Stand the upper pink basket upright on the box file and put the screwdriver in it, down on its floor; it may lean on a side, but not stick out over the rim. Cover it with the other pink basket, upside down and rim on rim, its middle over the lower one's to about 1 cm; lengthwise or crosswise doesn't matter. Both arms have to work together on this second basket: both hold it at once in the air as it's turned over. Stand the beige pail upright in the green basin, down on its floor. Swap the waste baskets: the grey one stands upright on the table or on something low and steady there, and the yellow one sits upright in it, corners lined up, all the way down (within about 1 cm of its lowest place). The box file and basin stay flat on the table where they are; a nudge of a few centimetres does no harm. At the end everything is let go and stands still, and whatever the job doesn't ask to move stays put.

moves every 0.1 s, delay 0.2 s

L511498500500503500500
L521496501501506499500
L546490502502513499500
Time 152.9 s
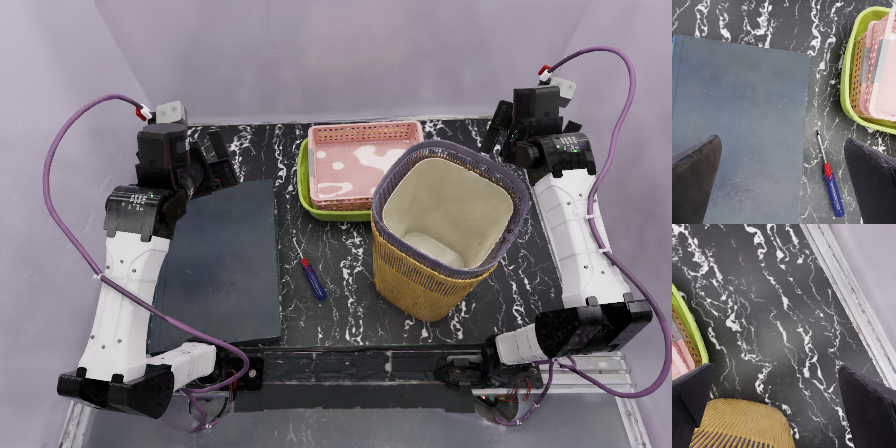C559 R586658390537562570589498455092 L430652377494554584597483517092

L564484503504518498500
L576478504505520498480
L577475504506520497480
L568474504507516497460
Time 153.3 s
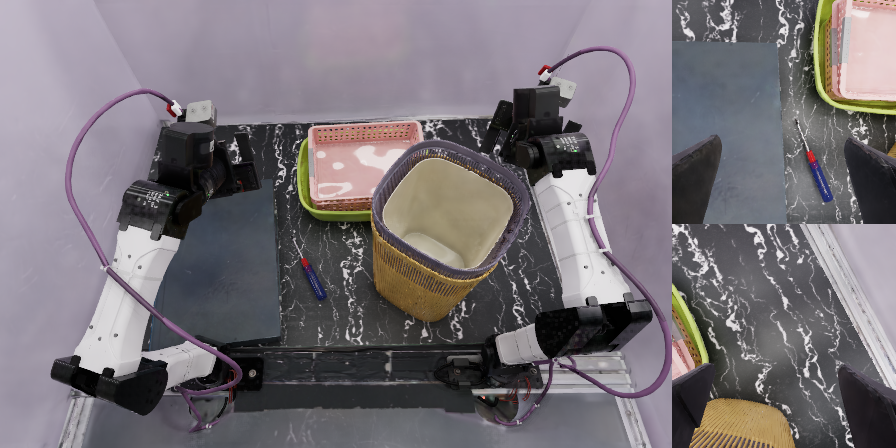C559 R586658390537562570589498455092 L446651377509555583599483501090

L561475504508514497460
L565474505509514496462
L574470505511515495483
L583467506512517494495
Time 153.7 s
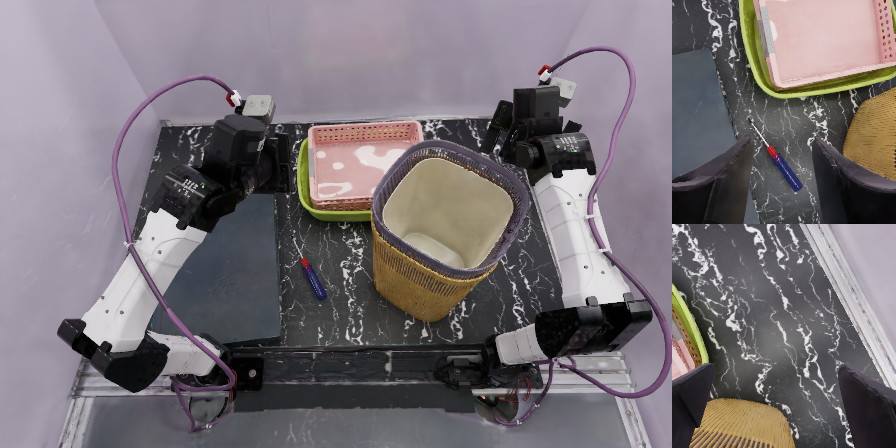C559 R586658390537562570589498455092 L468648376528554580596483478039

L586467505512517494500
L584467505513516493500
L582467503514516493500
L566471503512513494500
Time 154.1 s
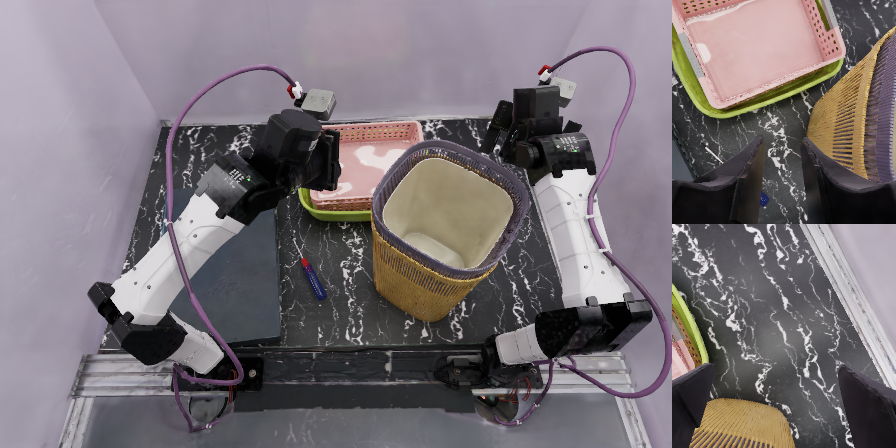C559 R586658390537562570589498455092 L494644375545549575589482458028

L551474503511509494500
L528477504509505495500
L513479503507502495500
L506479503506501495500
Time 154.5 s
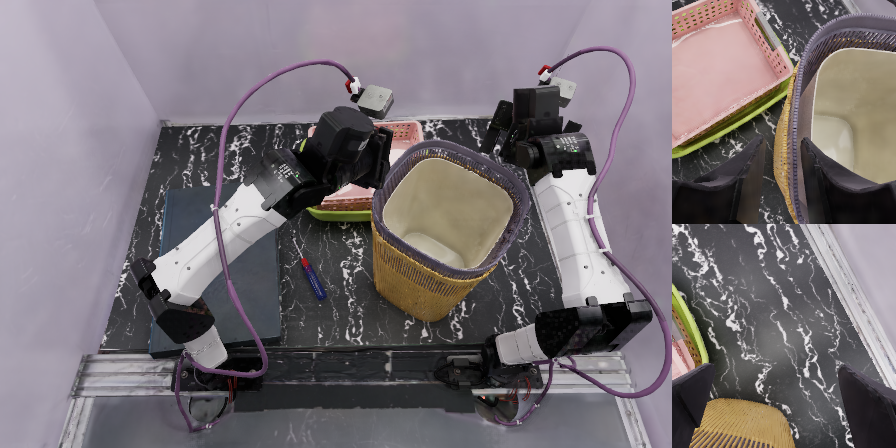C559 R586658390537562570589498455092 L514642375556544571582483446028

L504479503506500495500
L504480503506500496500
L504481503506500496500
L504483502505500496500
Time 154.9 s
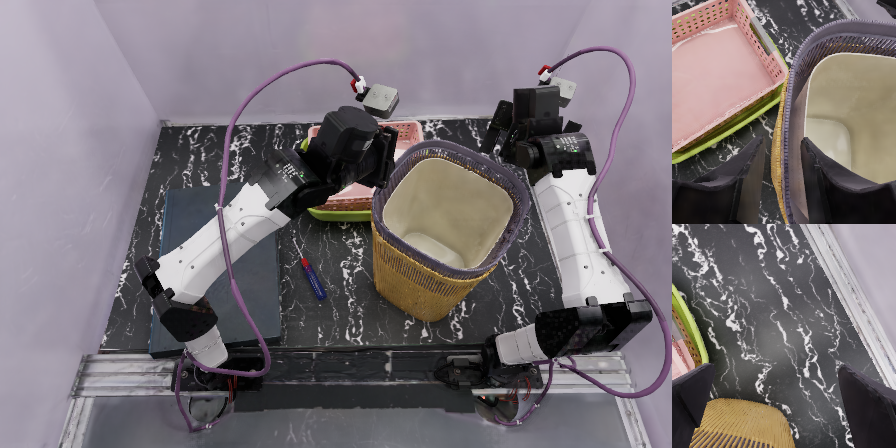C559 R586658390537562570589498455092 L516641375557542571581483444028

L503490502503500498500
L502497501
hold
L500503500
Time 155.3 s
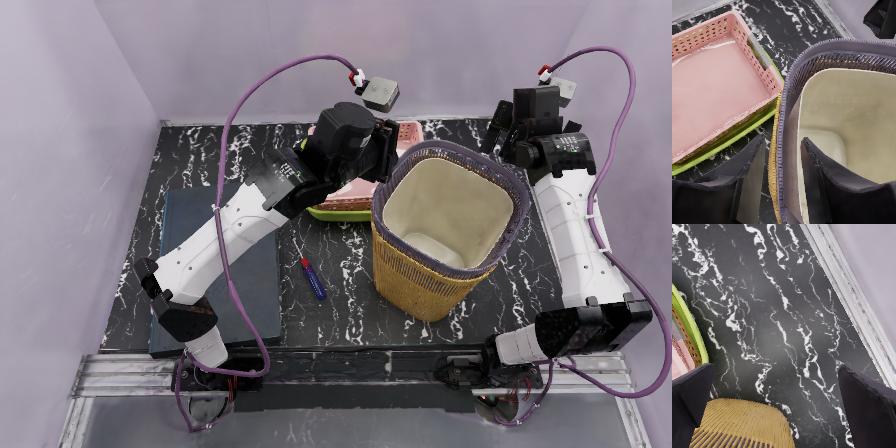C559 R586658390537562570589498455092 L517636376559537572581483443028

L500503500
L499503500
L499503500
L499503500
L499503500
L499502500
L500502500
L499502500
L500505500500500499500
L500507500
L500514499500500498500
L498513497501499497500
